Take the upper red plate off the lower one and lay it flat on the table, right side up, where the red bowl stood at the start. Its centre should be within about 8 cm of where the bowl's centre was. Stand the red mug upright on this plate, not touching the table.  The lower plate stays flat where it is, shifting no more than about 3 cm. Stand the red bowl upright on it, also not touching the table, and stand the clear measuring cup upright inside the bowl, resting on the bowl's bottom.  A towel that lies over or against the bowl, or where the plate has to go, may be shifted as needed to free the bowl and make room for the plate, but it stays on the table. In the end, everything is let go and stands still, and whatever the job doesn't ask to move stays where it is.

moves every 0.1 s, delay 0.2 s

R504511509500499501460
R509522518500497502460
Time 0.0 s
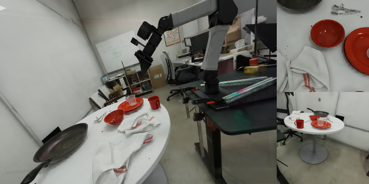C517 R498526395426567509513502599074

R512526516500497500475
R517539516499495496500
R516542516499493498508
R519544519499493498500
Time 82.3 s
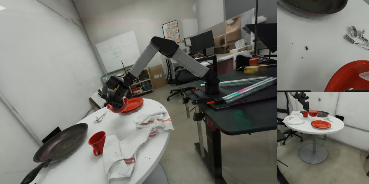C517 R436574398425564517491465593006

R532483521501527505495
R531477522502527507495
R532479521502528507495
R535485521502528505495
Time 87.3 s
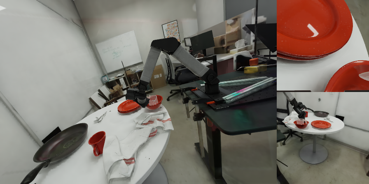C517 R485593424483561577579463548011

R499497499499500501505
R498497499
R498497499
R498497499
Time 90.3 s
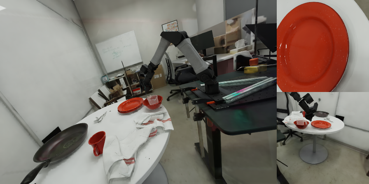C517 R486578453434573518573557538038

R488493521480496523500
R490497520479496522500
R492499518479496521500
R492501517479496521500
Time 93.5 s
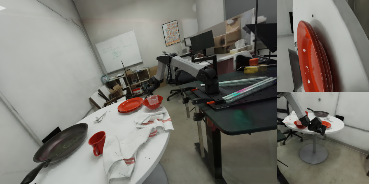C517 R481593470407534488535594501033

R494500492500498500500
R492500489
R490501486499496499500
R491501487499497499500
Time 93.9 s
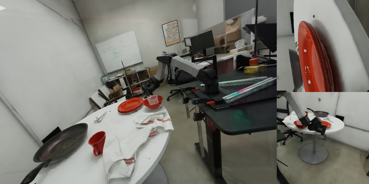C517 R480592470407534488534594501027

R492501488499497499500
R493501489
R493501489500497500500
R493501489
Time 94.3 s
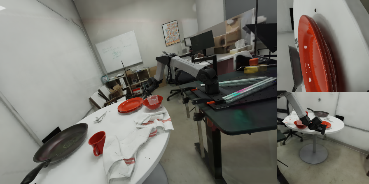C517 R478592468407534486534594502027

R493501488500497499500
R494501489
R495501491
R497501494
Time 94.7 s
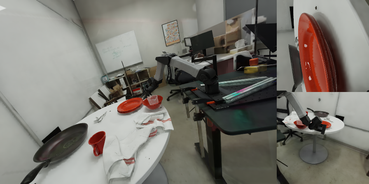C517 R477592466407534485534594502027

R498501496500499499500
R499501497
R499501497
R499501497
R499501497
R499501497
R499501497
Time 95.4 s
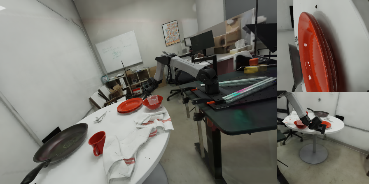C517 R477592466407534484534594502027

R498501498
R498500498
hold
hold
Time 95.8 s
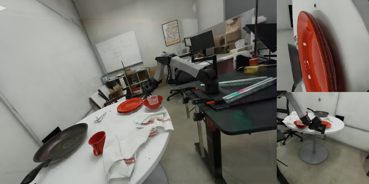C517 R477593466408534484535594502027

hold
R499500499500500500473
R500500500500501500473
R500500500500501500487
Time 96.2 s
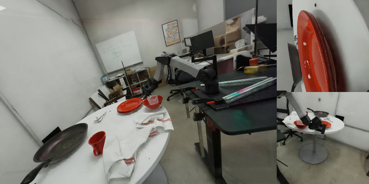C517 R477593465408534484535594502020

hold
hold
hold
R503497501
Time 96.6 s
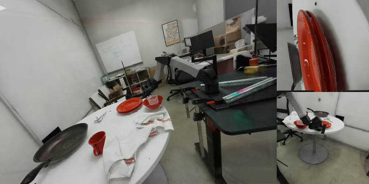C517 R476593465408534483534594503003

R505494501
R506488501
R508482501
R507482501
R505479502
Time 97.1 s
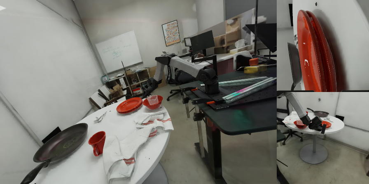C517 R476593465408535483535594502003

R503477504
R503477504
R503478504
R503478504
R502480505502500502497
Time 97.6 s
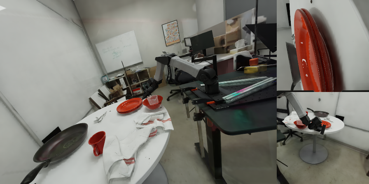C517 R477593464408536483536593501003

R502486504
R502493503
R502498502
R502499501
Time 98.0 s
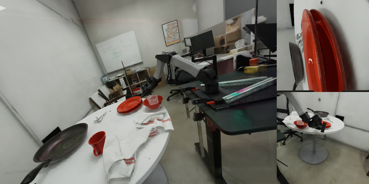C517 R477588465408535484535594502003

hold
hold
hold
hold
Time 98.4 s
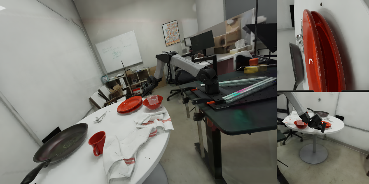C517 R478588465408535484535594502003

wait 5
R505497500
R510496501
R515497502
R515499503
R514501503
R511504501
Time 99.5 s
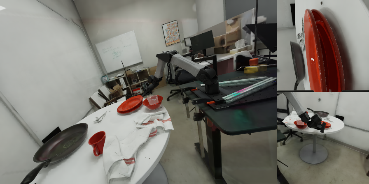C517 R481587465408534483535594501003

R508505500
R507507500
R505508500
R505510500
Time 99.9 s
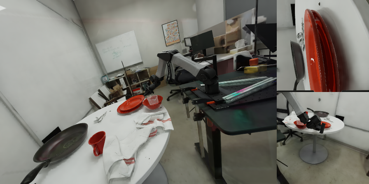C517 R484588466408534483534594502003

R504510500
R503510500
R502510499
R502510499
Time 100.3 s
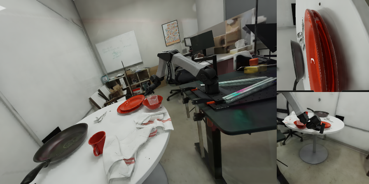C517 R485588466407534483534594503003

R502510499
R502510499
R502509499
R502509499
R501508500
R501508500
R501507500
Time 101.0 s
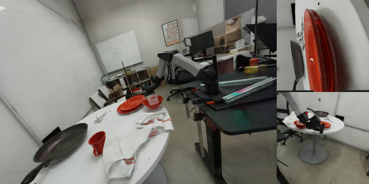C517 R485588466407534483534594503003

R500507500
R500507500
R501507500
R500505500
R500503500
hold
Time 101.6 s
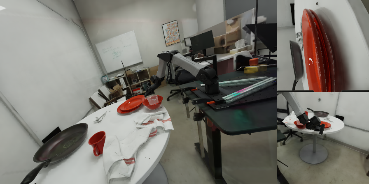C517 R485590466408534483534594502003

hold
R499501500500500500535
R499500500500500500535
R499501500500500500529
R500501500500500500507
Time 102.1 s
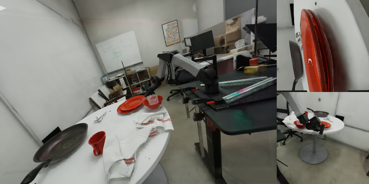C517 R485590466407534483534594502031

hold
hold
hold
hold
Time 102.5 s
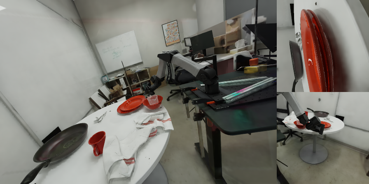C517 R485590466407534483534594502038

R494500500
R489500499
R489499499
R487498500
R485496499
R483496499
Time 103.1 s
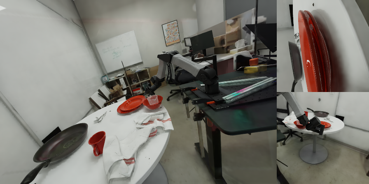C517 R485591466407534484534594502038

R484495499
R484495500
R484496501
R485496501
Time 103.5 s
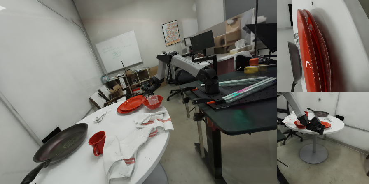C517 R483592465408534484535594501038

R487496501
R489494501
R490493501
R491493502
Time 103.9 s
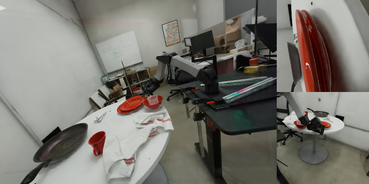C517 R481593465408535484535594501038

R491493501
R491493501
R493494500
R495496500
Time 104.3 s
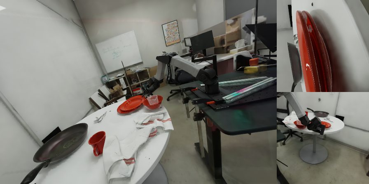C517 R480592465408534484535594502038

R498498501
R500498502
hold
hold
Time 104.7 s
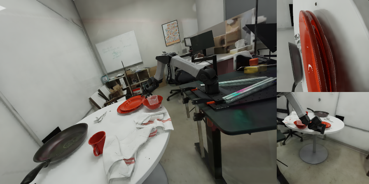C517 R479592465407534484534594502038

hold
R500499501500500500462
R500499501500500500462
R500499500500500500478
hold
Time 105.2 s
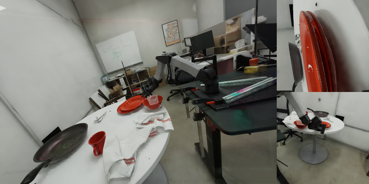C517 R479591466407534484534594502013

R501498499
R501498499
R499490497
R498482495
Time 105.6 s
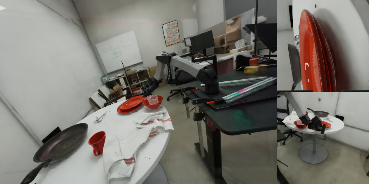C517 R478592466408535485535594502004

R496471489
R493459484
R491445476
R488432470502499503497
R490440477502499504497
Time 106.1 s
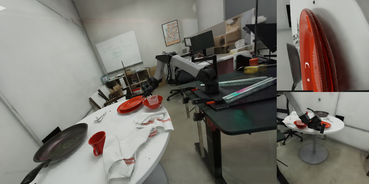C517 R478590463408537484538593500003

R493454486502499504497
R499472494501500503497
R503483495
R503484496
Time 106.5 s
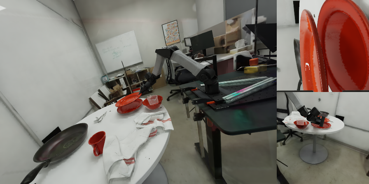C517 R474578458408536484536593502004

R503482496
R501480498501499503497
R500480500502499504497
R499486499502498503497
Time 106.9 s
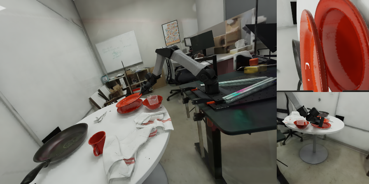C517 R475578456408537485538593500004

R500495498
R501502497
R501504498
R501504498
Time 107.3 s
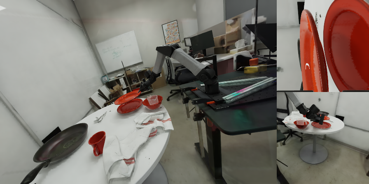C517 R474573457407534485534594503004

R501504499
R501504499
R500504500
R500504500
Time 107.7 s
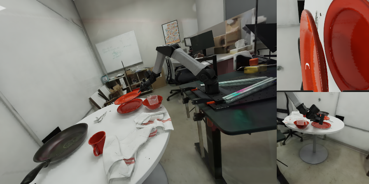C517 R475573456408534484534594502004

R500504500
R500503500
R500503500
R493502489
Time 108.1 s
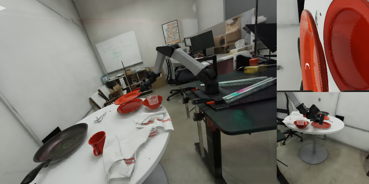C517 R475573456408534484534594503004

R485500478500500498497
R478499467499500496497
R473495460499500496497
R475488468501500497497
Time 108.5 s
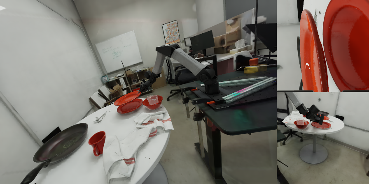C517 R473575453408536483536593503004

R475482473503502498497
R475481476504503498497
R474484474503504498497
R473489469502503497497
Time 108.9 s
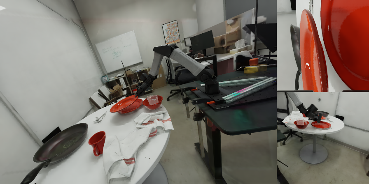C517 R465576440411540478540592504004

R472493467501503497497
R472494469502504497497
R472495471502504497497
R471497473503504498497
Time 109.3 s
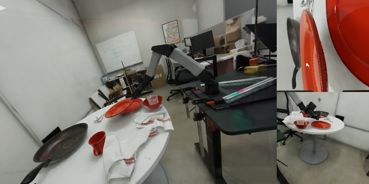C517 R458576427413543476543590506004

R470499474503504498497
R469504476503505498497
R468508479503505499497
R469512484502505499497
